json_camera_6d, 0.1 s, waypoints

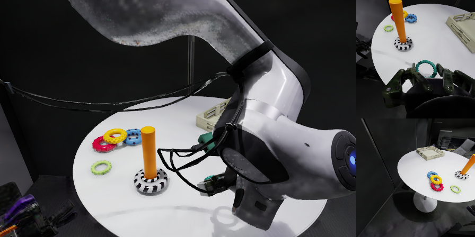R 89 153 574, -32 30 90, 88 -24 40, 64. Camera 528, -1 -87 -48
{"arm": {"position": [0.089, 0.153, 0.574], "rotation": [-0.338, -0.922, 0.190, 0.885, -0.242, 0.398], "gripper": 0.064}}

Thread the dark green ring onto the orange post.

{"arm": {"position": [0.050, 0.109, 0.571], "rotation": [-0.386, -0.872, 0.301, 0.879, -0.249, 0.407], "gripper": 0.024}}
